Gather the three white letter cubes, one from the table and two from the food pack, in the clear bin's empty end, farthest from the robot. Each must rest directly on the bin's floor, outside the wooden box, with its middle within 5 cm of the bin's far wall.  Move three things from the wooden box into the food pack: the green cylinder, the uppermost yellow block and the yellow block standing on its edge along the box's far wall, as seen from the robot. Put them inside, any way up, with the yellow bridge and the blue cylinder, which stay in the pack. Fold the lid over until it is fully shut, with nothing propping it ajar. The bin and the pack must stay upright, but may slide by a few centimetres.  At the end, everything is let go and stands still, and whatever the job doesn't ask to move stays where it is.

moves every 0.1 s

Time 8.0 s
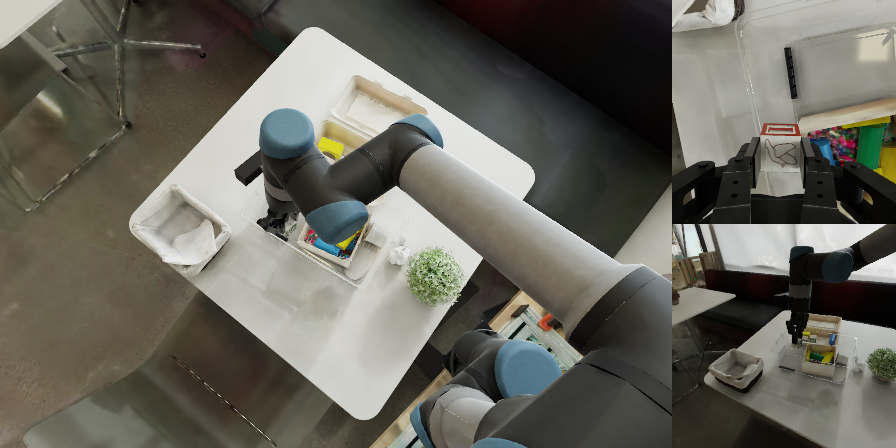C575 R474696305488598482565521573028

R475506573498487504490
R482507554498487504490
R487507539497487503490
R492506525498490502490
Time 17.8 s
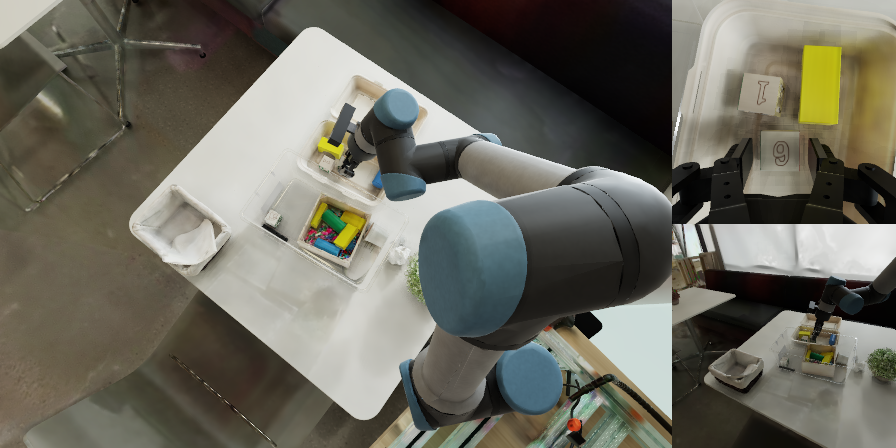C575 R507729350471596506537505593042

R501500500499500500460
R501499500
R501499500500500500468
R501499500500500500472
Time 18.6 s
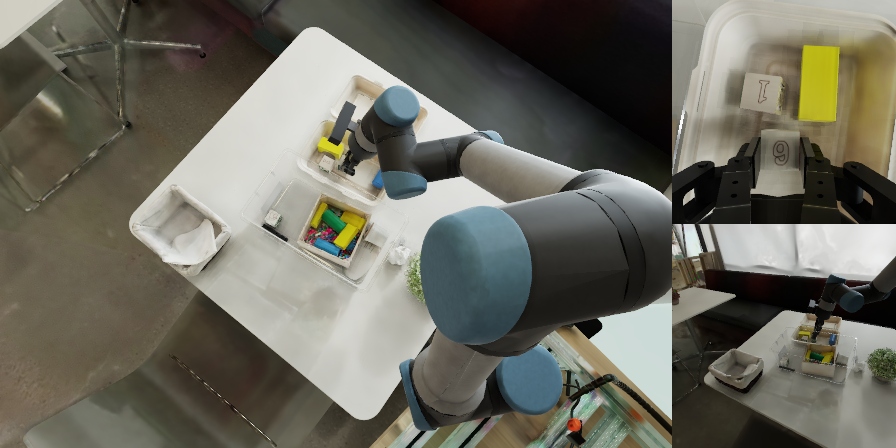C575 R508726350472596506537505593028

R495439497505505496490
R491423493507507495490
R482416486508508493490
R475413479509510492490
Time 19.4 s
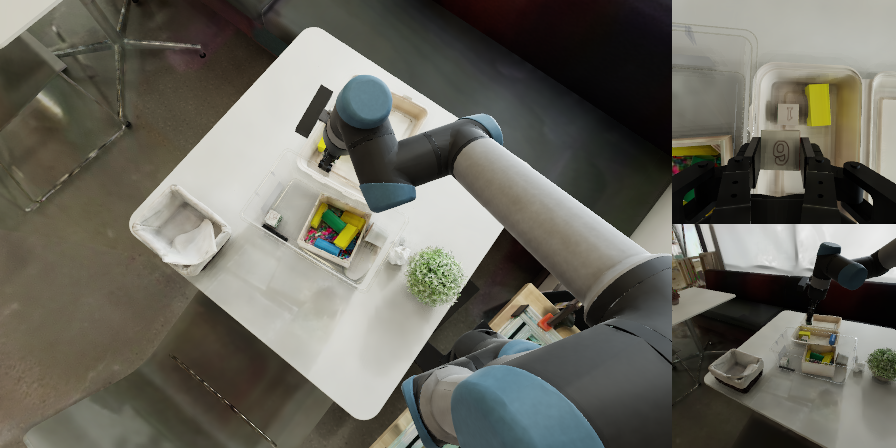C575 R498695341484597520549490587028

R465482470506506495490
R466489471505505496490
R460496467505505496490
R453500461505505496490
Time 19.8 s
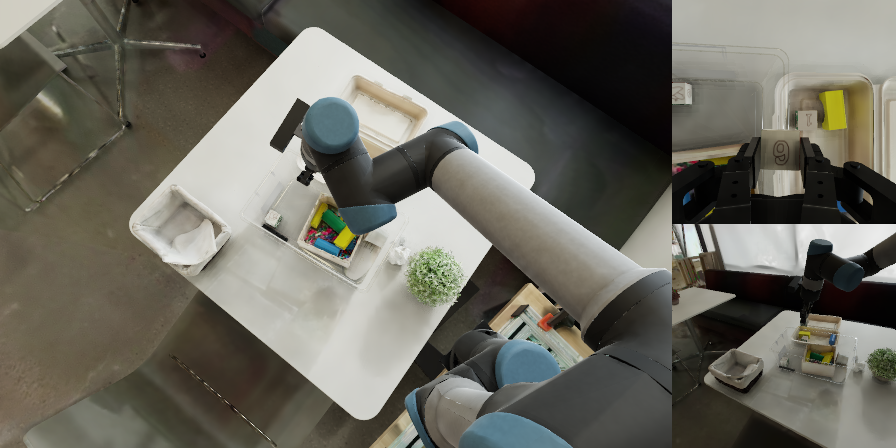C575 R489692334490596524553484584028

R452507462506506496490
R452513464506506495490
R463517474506506495490
R472519483506506496490
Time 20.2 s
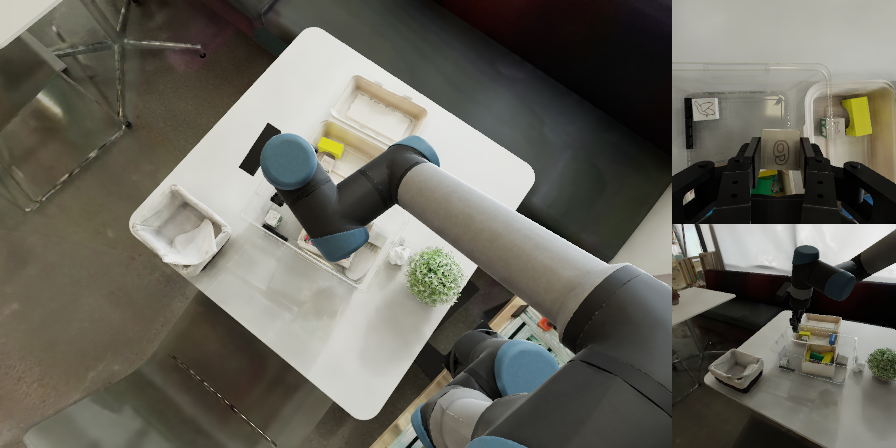C575 R479695326495596529556479580028

R482515491504504497490
R489510496503503498490
R494505498
R496502499
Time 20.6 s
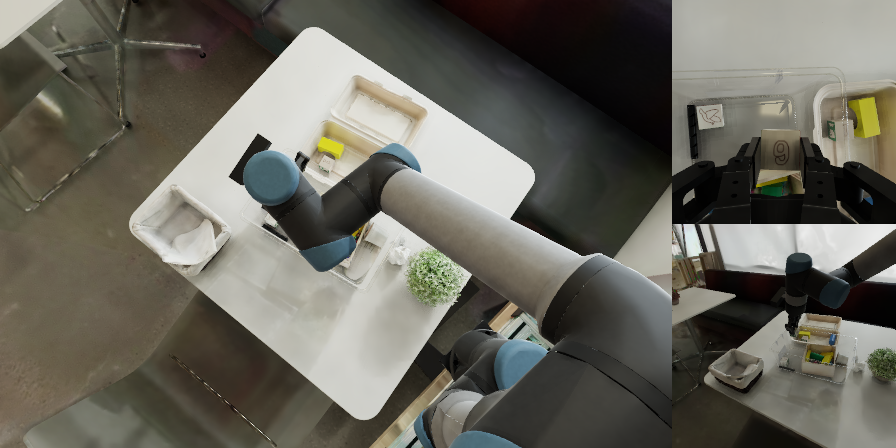C575 R476698325498595532558475578028

R497501499
R498500499
R498500499
hold
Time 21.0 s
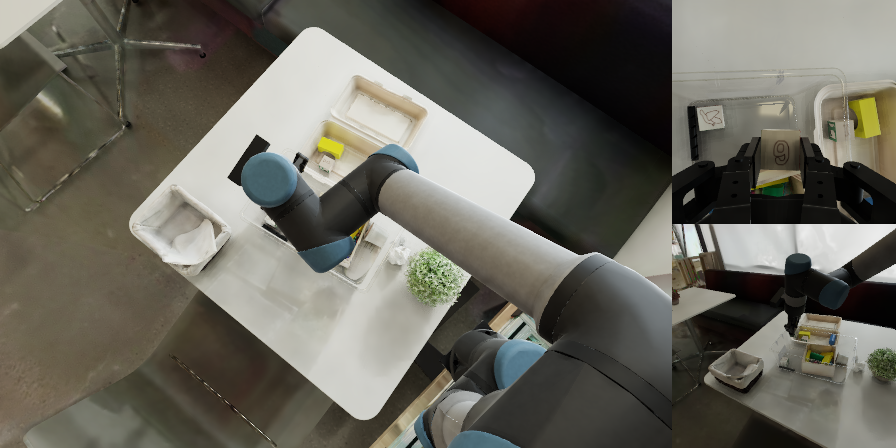C575 R476698325498595532558475578028

hold
hold
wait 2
R501511502501500502490
R502521505502500503490
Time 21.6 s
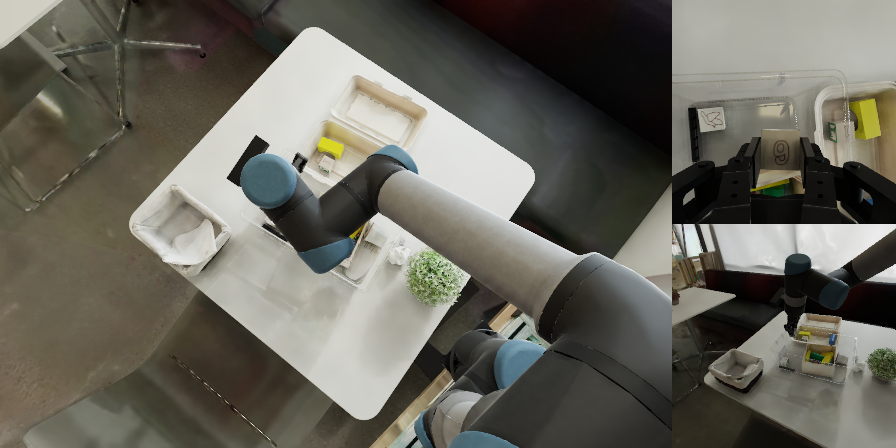C575 R475698325498594533558475577028

R502541510502500505490
R503558514503500506490
R501569519502500505490
R500574522502500504490
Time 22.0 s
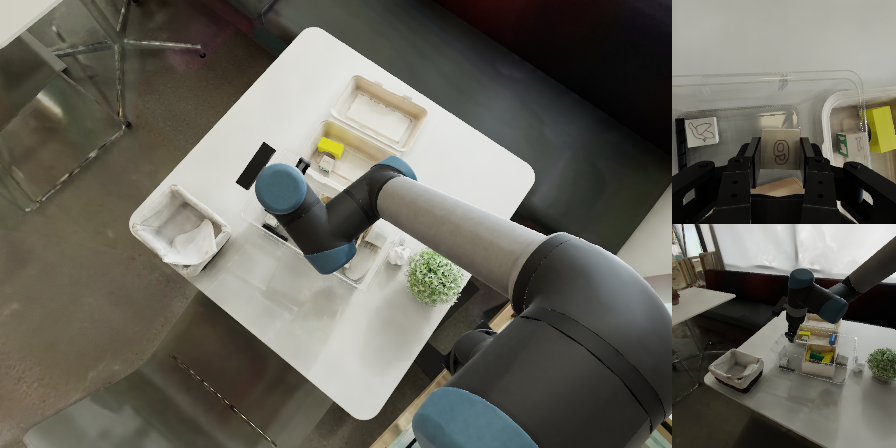C575 R475710328493593535559475577028

R500566521
R500557519
R500544515
R501534511
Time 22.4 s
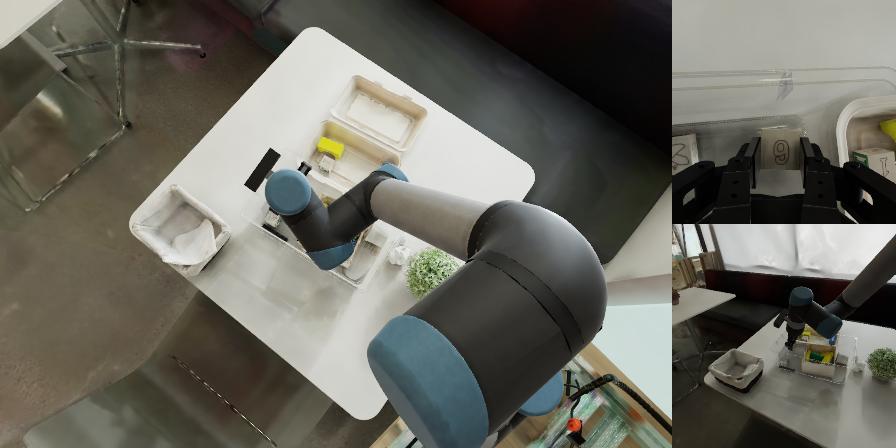C575 R474724332492593536559476577028

R501522508
R501513505
R501507503
R502504502
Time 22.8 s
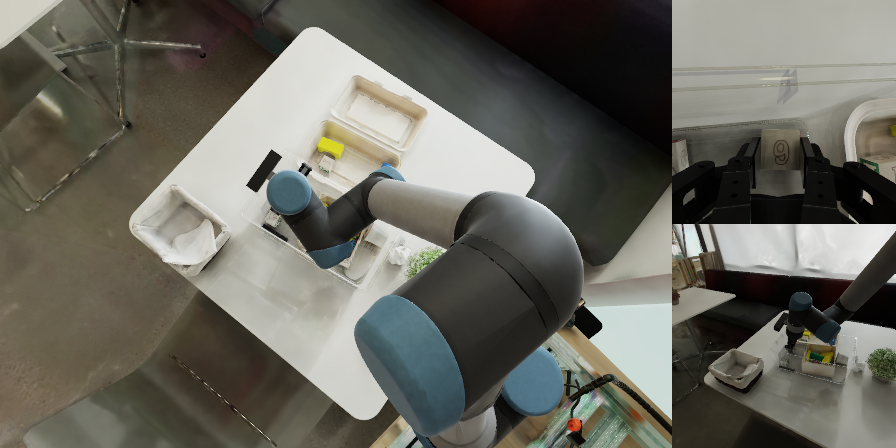C575 R474728333492593536559476577028

R502502502
R502501502
hold
hold
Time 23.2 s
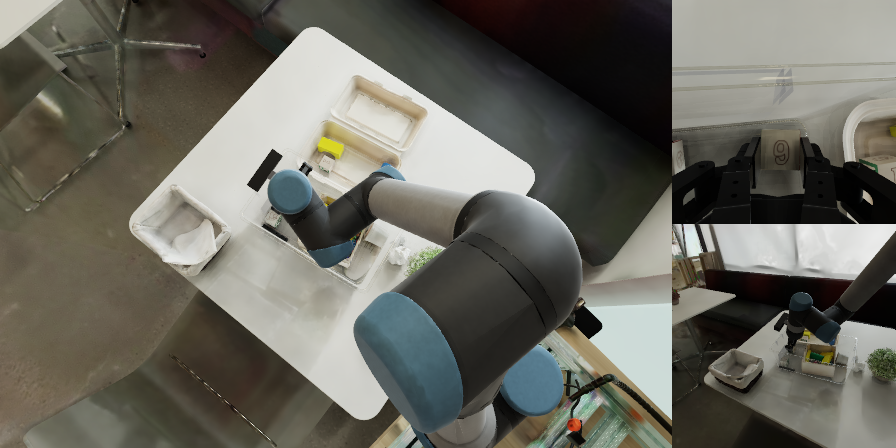C575 R474728334492593536559476577028

hold
hold
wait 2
R500500499499500500514
R500500499500500500514
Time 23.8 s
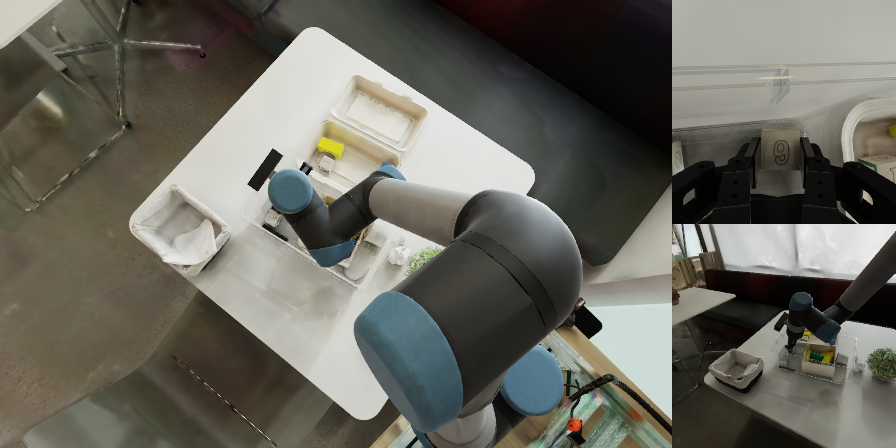C575 R475728334492593536560476577028

R500499499500500500514
R500499499500500500514
R501491496500500500514
R501482492
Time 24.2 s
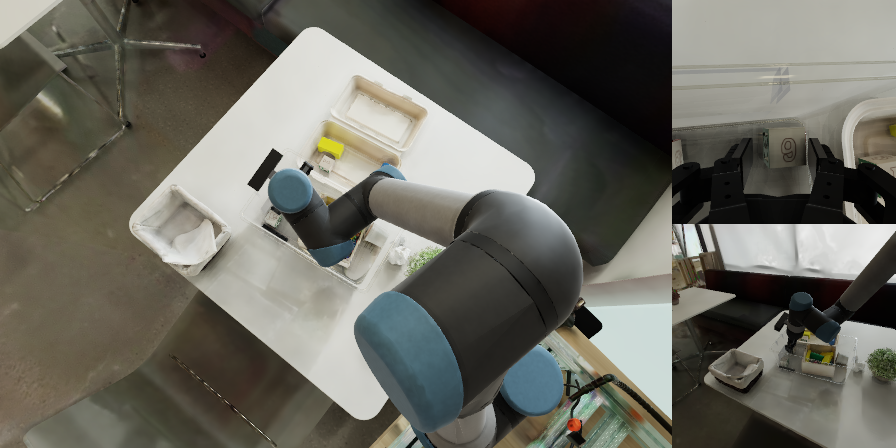C575 R475728334492593535560476577042

R503465486
R503450481
R504445479
R504444478
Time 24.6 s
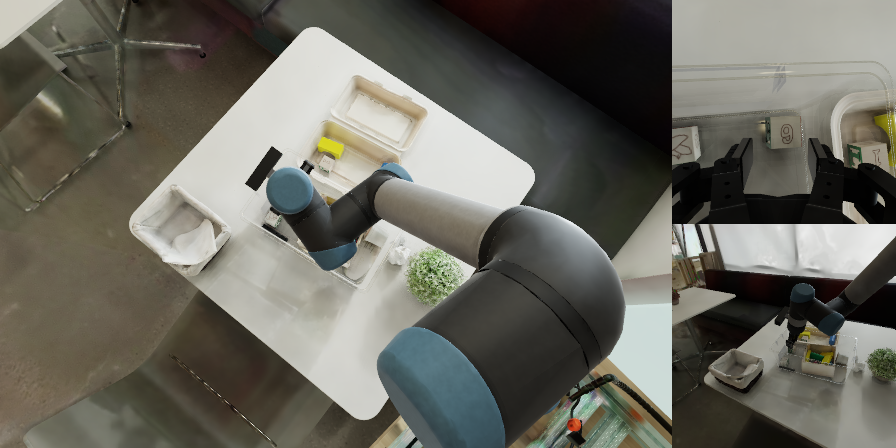C575 R476719331492593535560476577042

R503451481499505501500
R503457483498511502500
R506462490495522503500
R509464496492533505500
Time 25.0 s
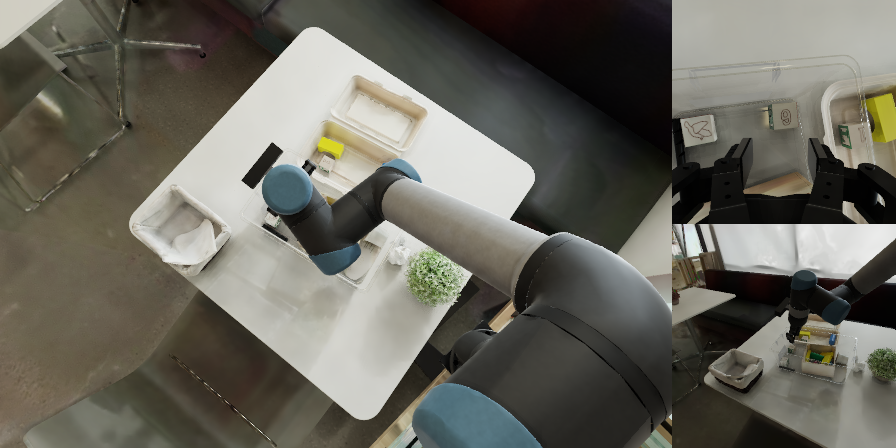C575 R477709327494594533566479572042

R516470510490542507500
R522476522489549508500
R529483537488554508500
R534488547487558509500
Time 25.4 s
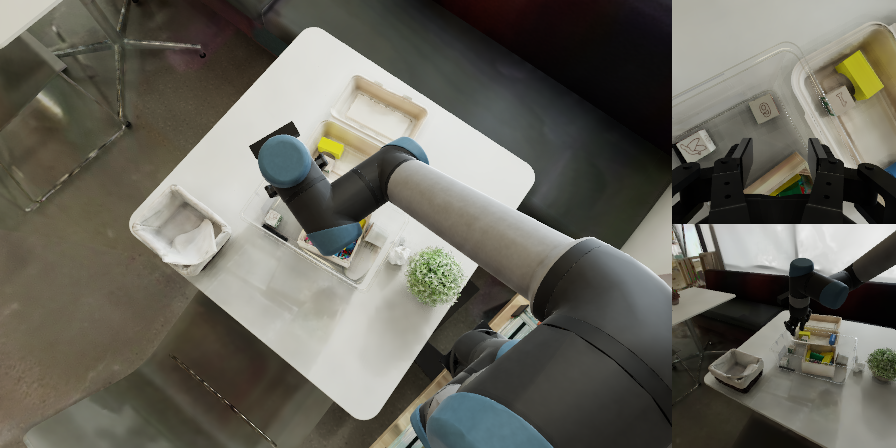C575 R482703331500597525590489543042

R537492553486560509500
R538496556486561509500
R534504551486560509500
R530510545486558509500
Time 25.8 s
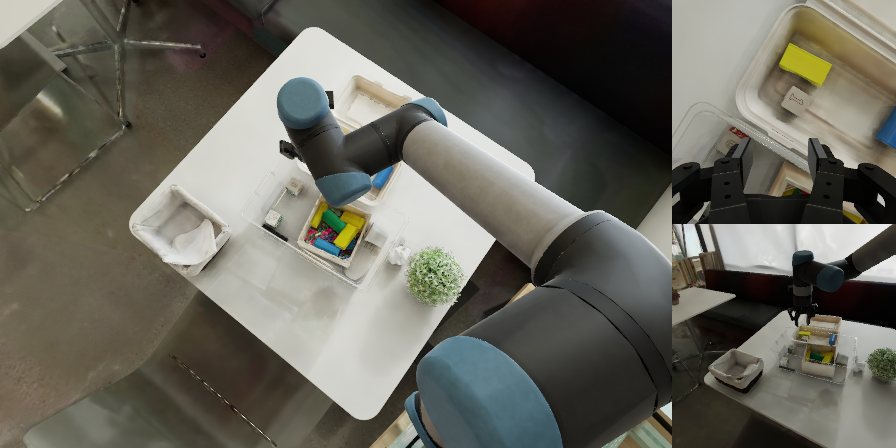C575 R491703343502599513600498495042

R522518533488551508500
R515524524489545507500
R508528515492534505500
R504530509495524503500
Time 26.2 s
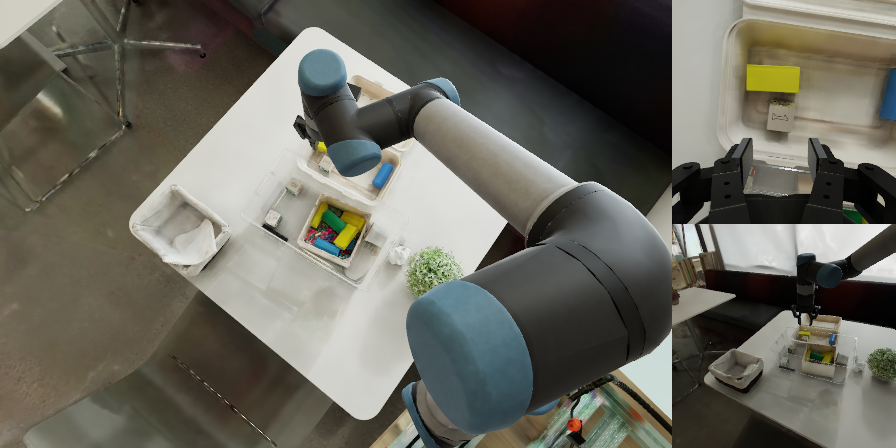C575 R496708349500600503591502458042

R501530505497515502500
R500529503499508501500
R499522502499504501500
R499516501
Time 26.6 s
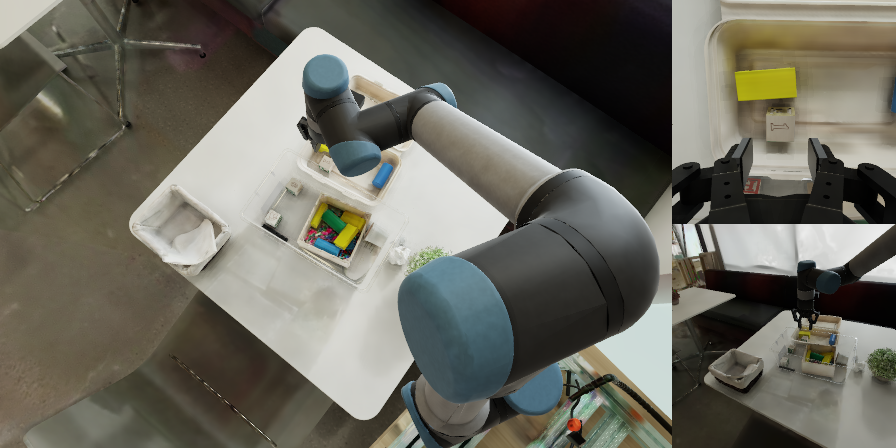C575 R496714350499600501587502450042

R499509501
R500505501
R500503500
hold
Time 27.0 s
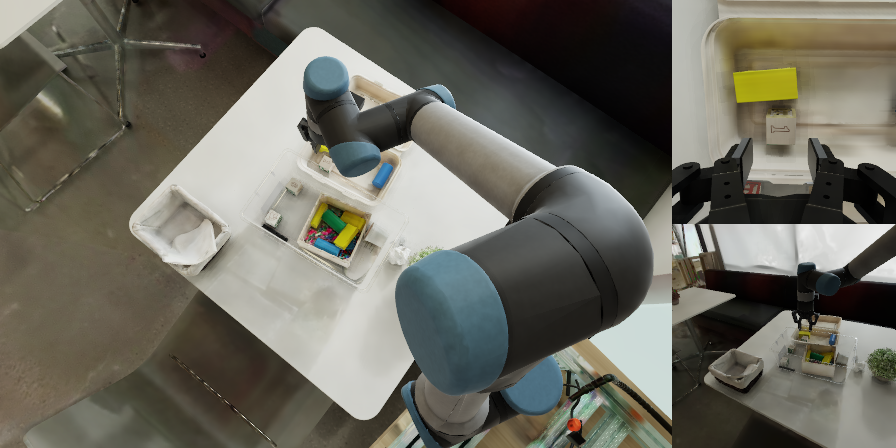C575 R496716350498600501586502449042

hold
hold
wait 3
R500511500
R500522501500501499500
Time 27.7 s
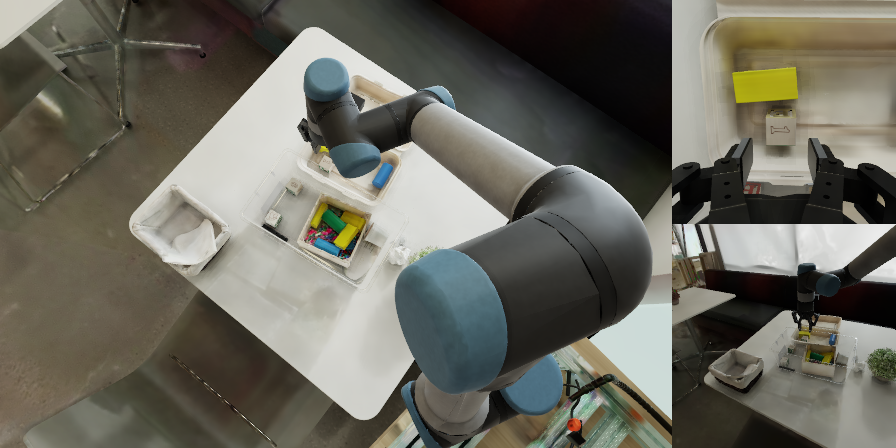C575 R496717350498600501586502449042

R500532501
R500538501
R499535500
R499530500
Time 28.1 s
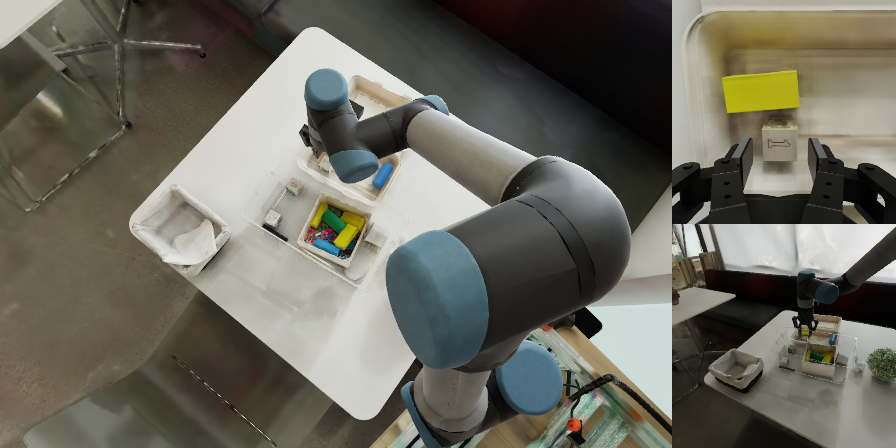C575 R496725351499600501586501448042

R499521499
R499513499
R499507499
R499503499
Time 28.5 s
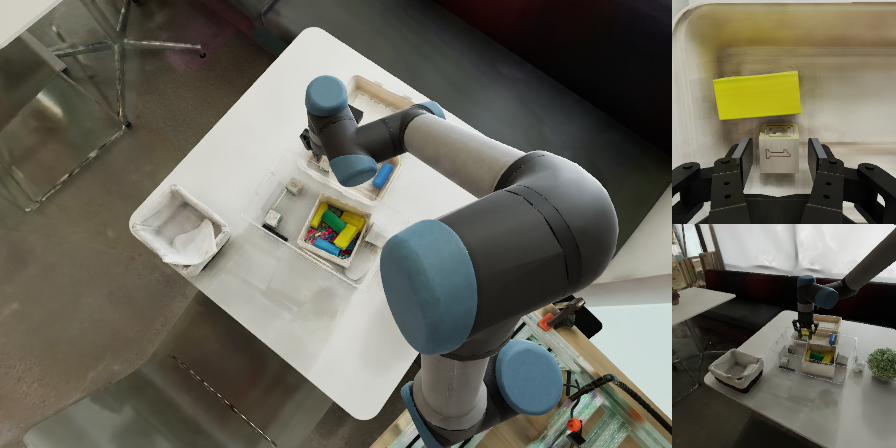C575 R496729351499600501586501448042

R499502499
hold
hold
hold
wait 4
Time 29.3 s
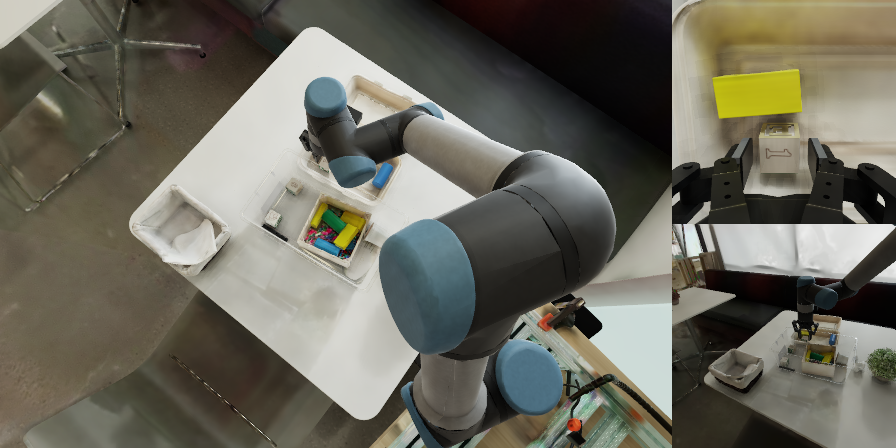C575 R496729350499600501586501449042

R500499500500500500460
R500498500500500500460
R500498500500500500460
R500498501
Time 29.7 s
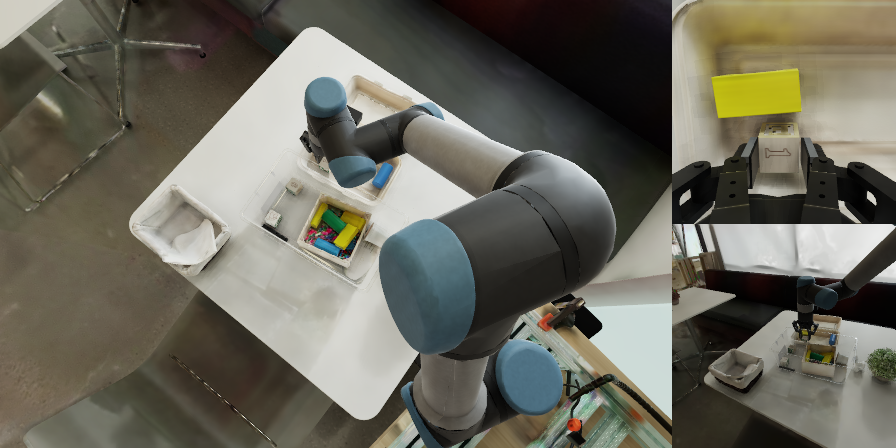C575 R496729350499600500586501449030

R500497501500500500468
R500497501500500500472
R500491501500500500472
R499484502500500500472
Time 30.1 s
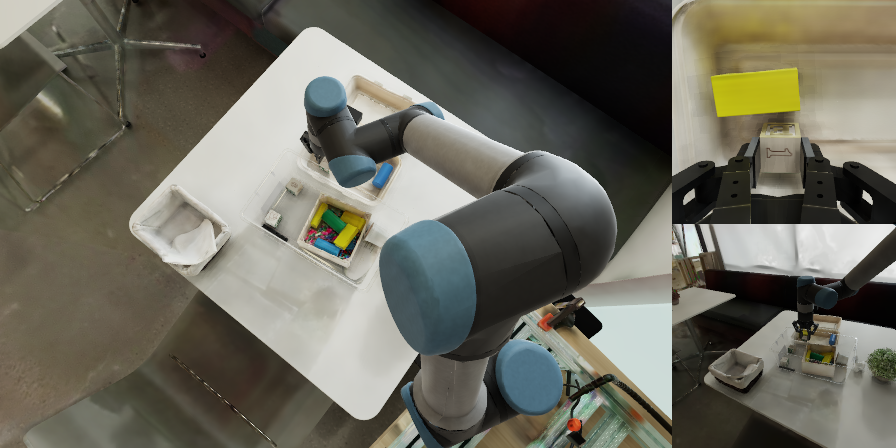C575 R496729350499600500586501449028

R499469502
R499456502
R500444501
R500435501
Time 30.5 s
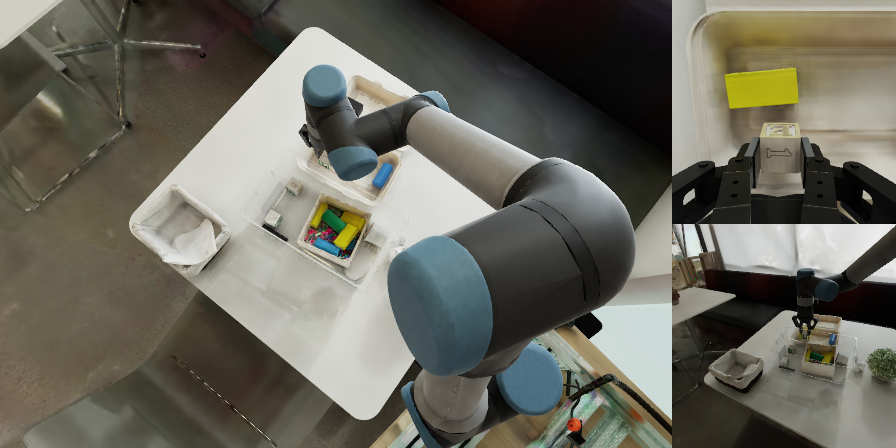C575 R496722350499600500586500449028

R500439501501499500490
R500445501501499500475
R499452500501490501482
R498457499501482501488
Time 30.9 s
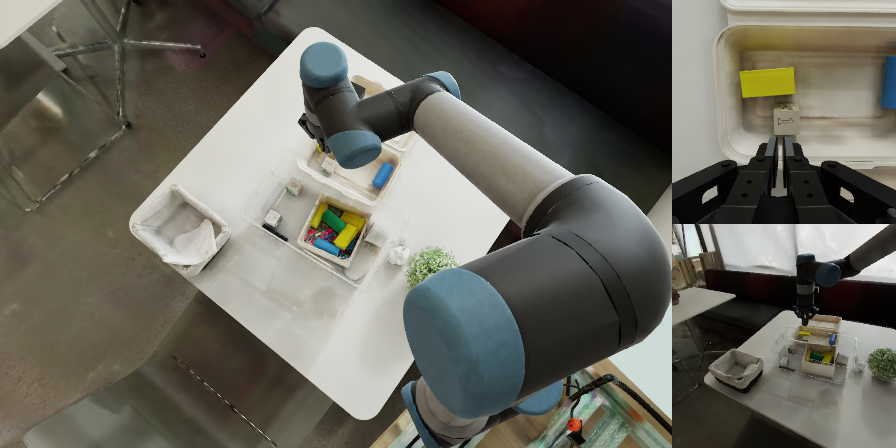C575 R496706350499600500587501451003

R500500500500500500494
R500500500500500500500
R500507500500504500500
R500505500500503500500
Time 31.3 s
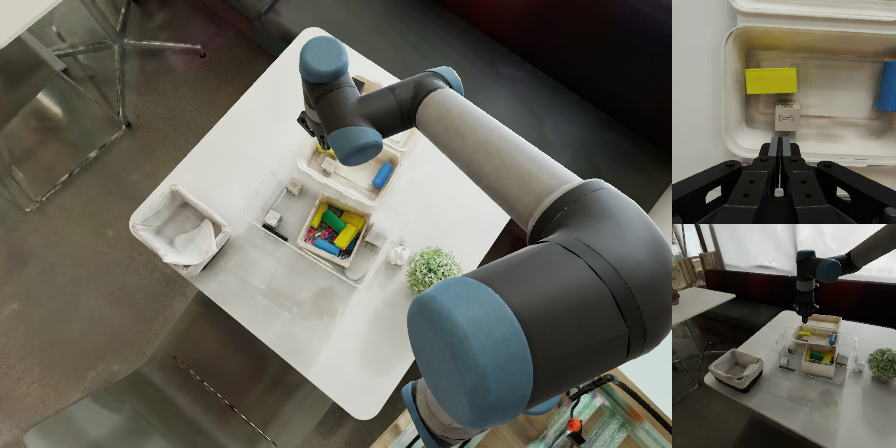C575 R496704350499600501588501453001

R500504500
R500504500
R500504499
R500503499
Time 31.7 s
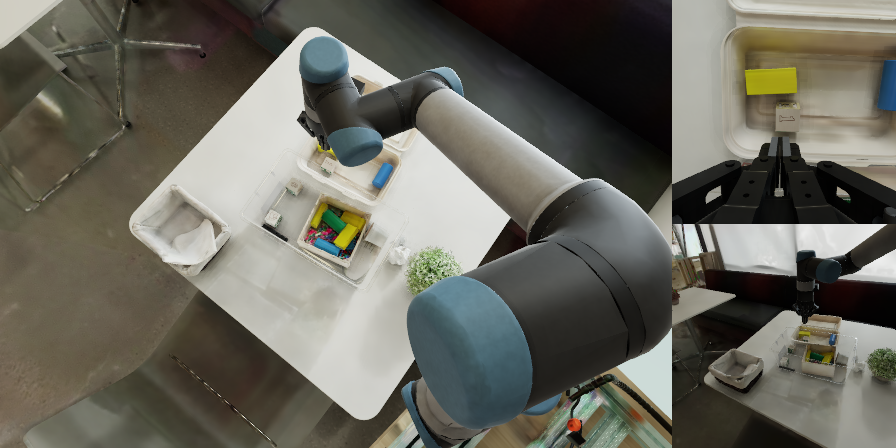C575 R496704350499600501588501452001

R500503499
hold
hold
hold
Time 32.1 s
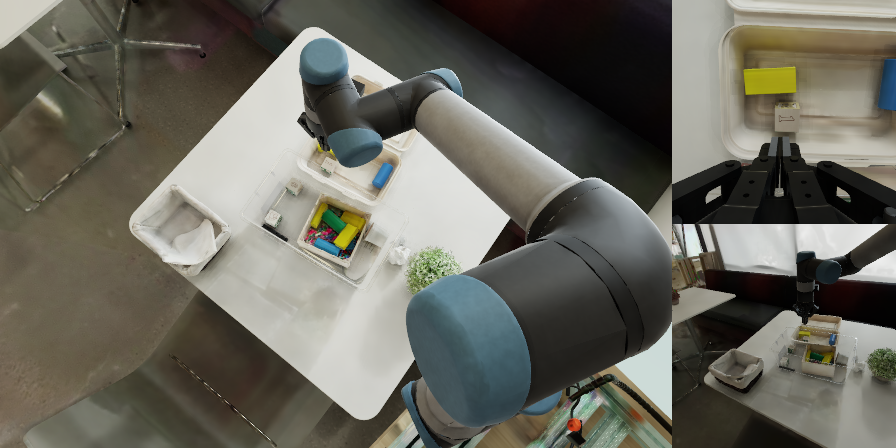C575 R496705350499600500588501452001

hold
hold
hold
R503505499500501500540
R505510498500502500540
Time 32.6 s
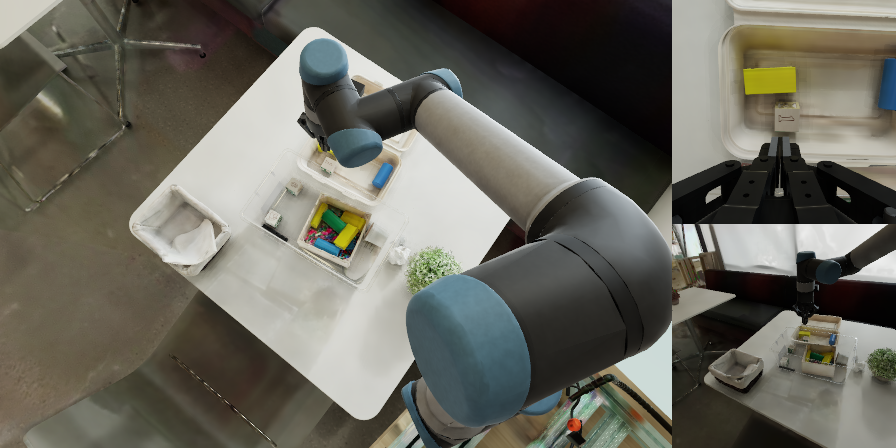C575 R496706350499600500588501452001

R505521498500502500540
R506531498500503500540
R505532500500502500532
R504530500500502500517
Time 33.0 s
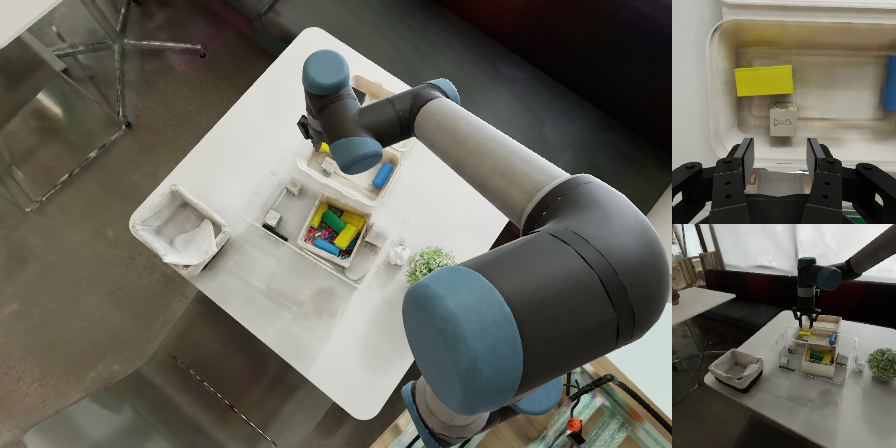C575 R496712349499600500587501451040

R503522501
R502514501
R502508502
R502504502
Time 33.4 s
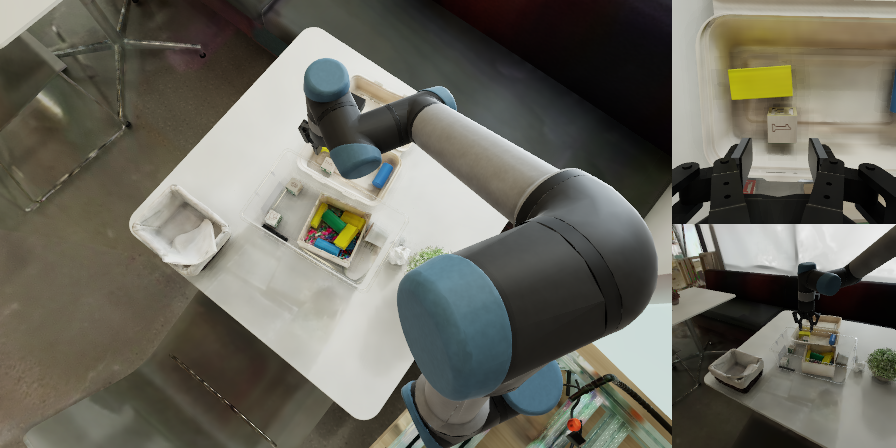C575 R496716349499600500587501450043

R502502502
R502501501
R502500501
hold
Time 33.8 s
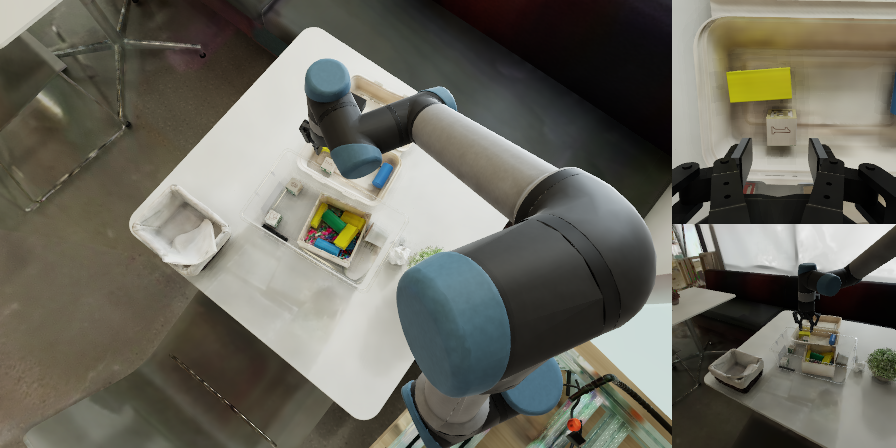C575 R497716349499600500587501450043

hold
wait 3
R499510500
R499522500500499499500
R499532500
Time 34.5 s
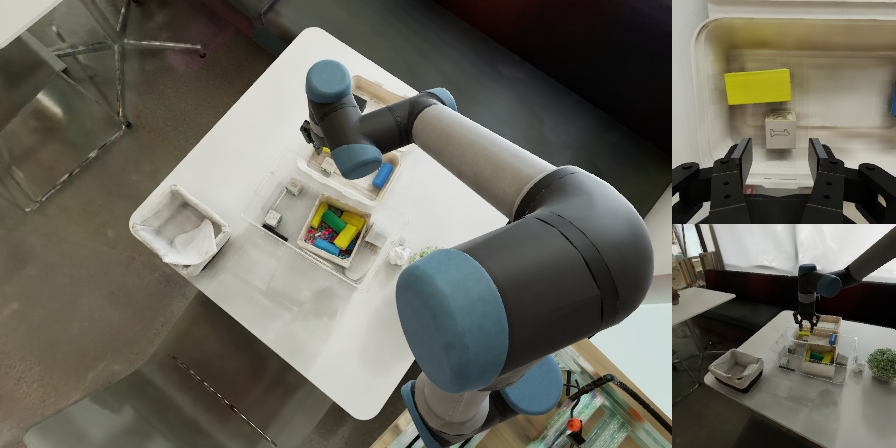C575 R497718350499600500586501450043

R499539500
R499536499
R499531499
R498521498
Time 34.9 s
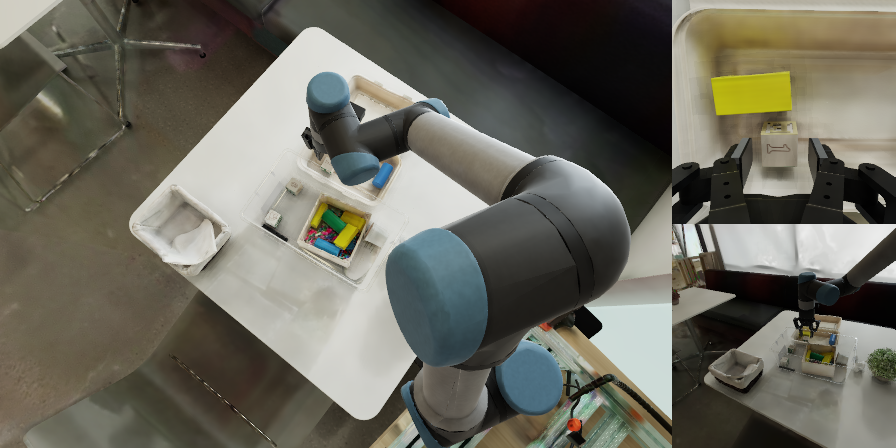C575 R497726350500600500586500450043

R498514498
R498508499
R498504499
R498503499
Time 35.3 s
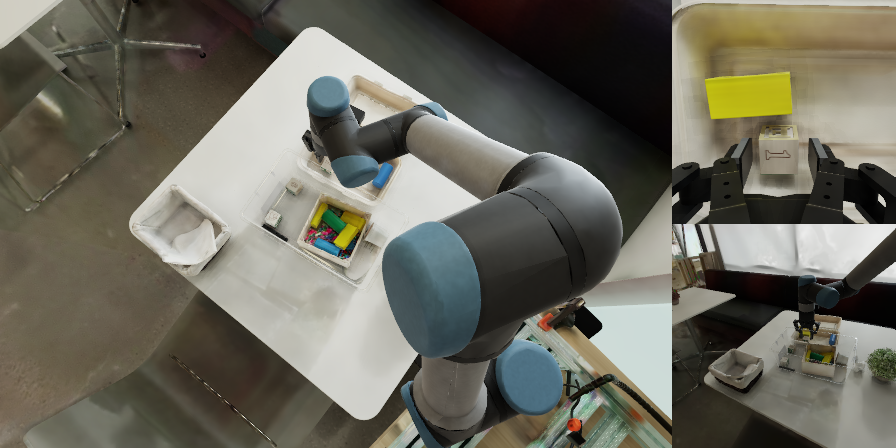C575 R497729350500600500587500450043

R498502499
R498501499
hold
hold
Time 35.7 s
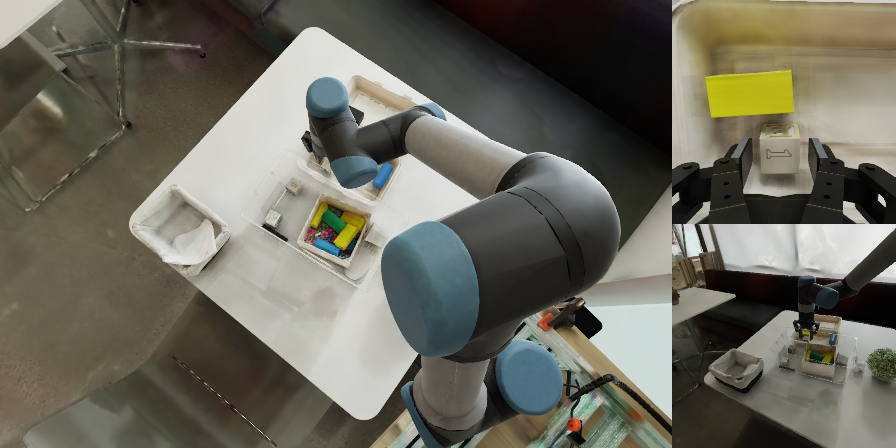C575 R497729350500600500587500450043

hold
hold
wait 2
R501499500500500500460
R501499500500500500460
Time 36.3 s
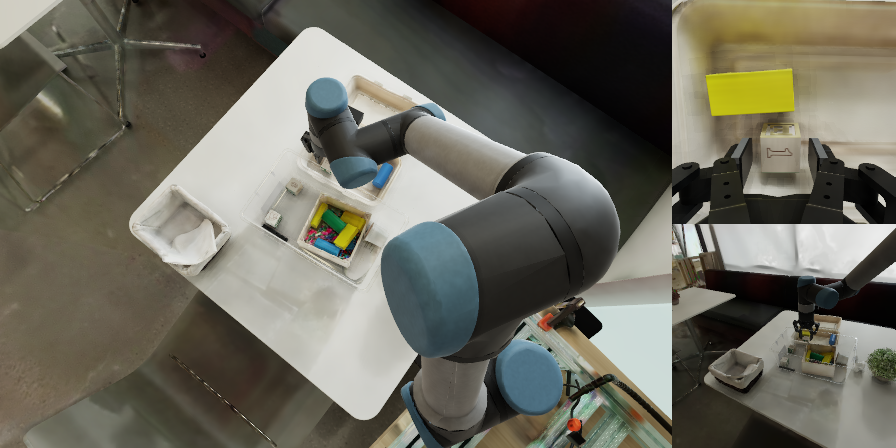C575 R497729349500600500587500451043

R501499500500500500460
R500499500
R500498500500500500467
R500498500500500500472
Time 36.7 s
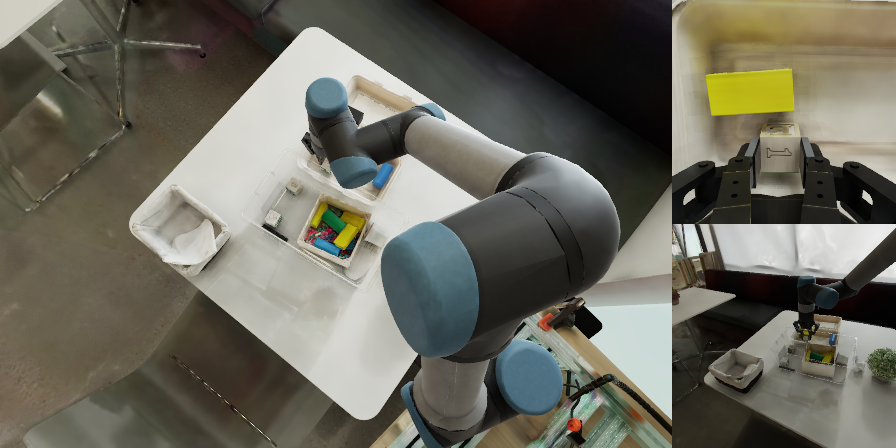C575 R497729349500600500587500451028

R500491500500500500472
R500485501500500500472
R500470501
R500456502
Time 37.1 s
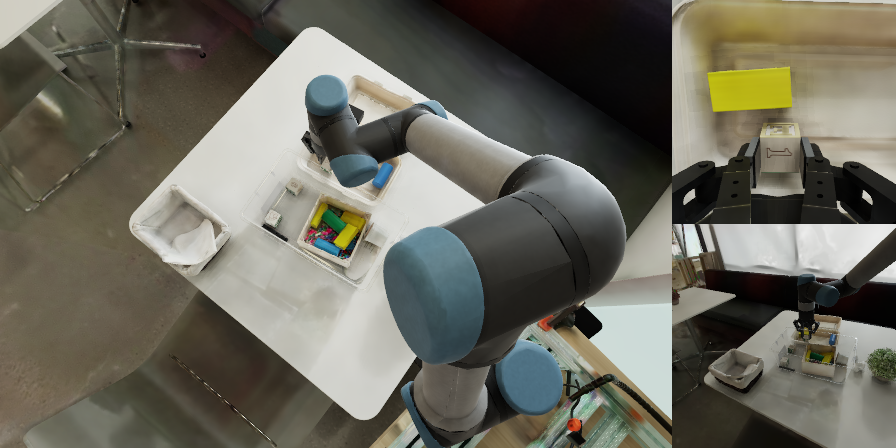C575 R497727349500600500587500451028

R500443502
R500435502
R500438502
R500444502
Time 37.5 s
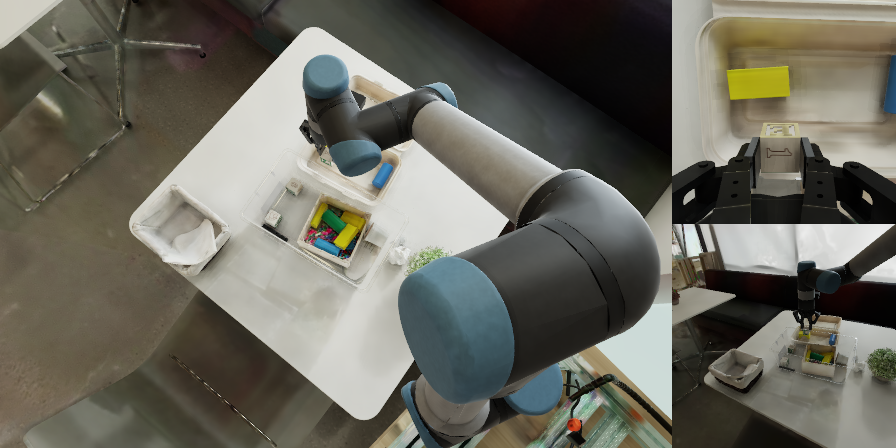C575 R497712349500600499587499451028

R499451501500491501490
R498456500500483501490
R493456496500469501490
R488455491499458501490
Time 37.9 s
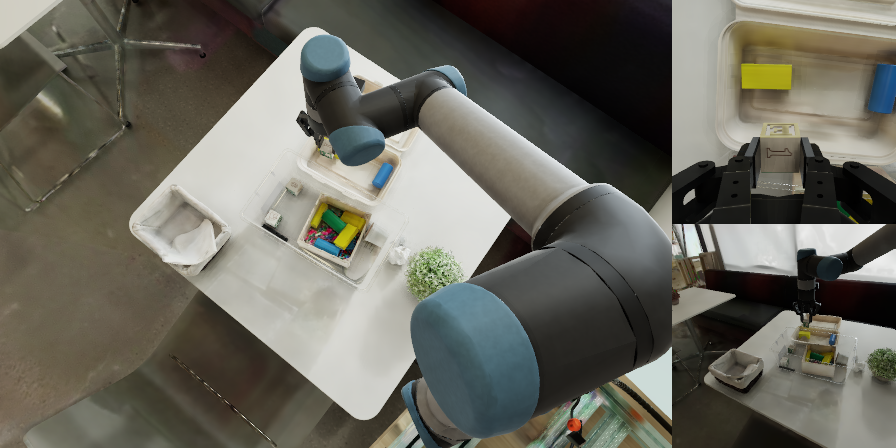C575 R497702349500600499593500462028

R478460482499448500490
R469465473499442500490
R460475465499440500490
R454484459499440501490
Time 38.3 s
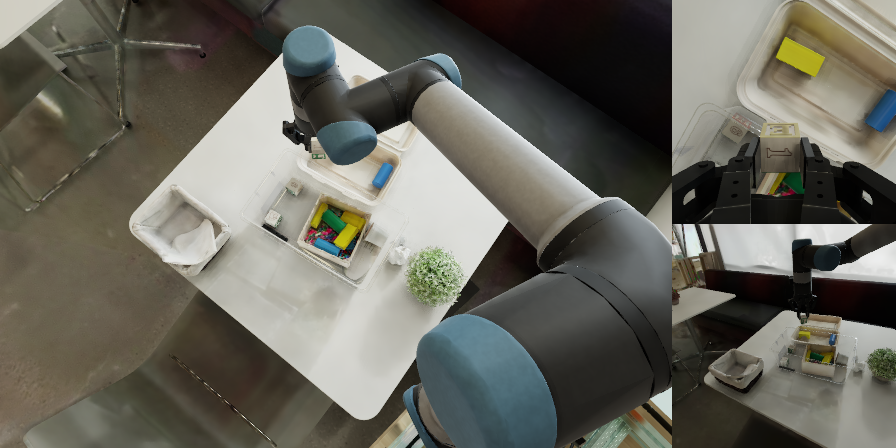C575 R492694344501600498600499500028

R453490457499445501490
R453494457499449501490
R453499457499450501490
R453504458499449500490
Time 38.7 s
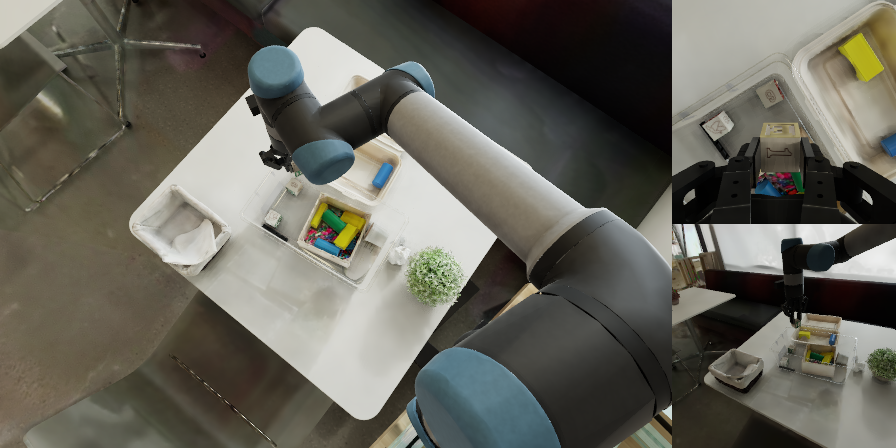C575 R479692333501600497587500549028

R460509466499452500490
R468514473499455500490
R478514483499464500490
R486513490499471500490
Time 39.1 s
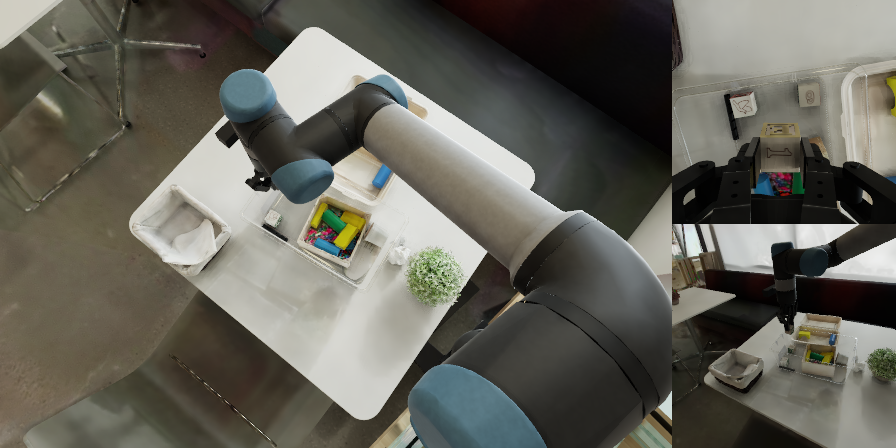C575 R472694326502600497566501576028

R492510495500481500490
R495507497500488500490
R497505499500493500490
R498504499500497500490
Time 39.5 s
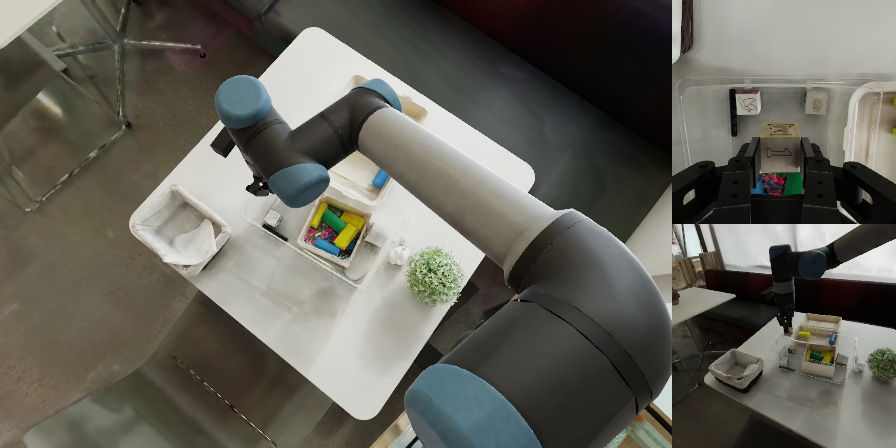C575 R470696325503600497553501585028

R498504499
R499504499
R499503499
R499502499
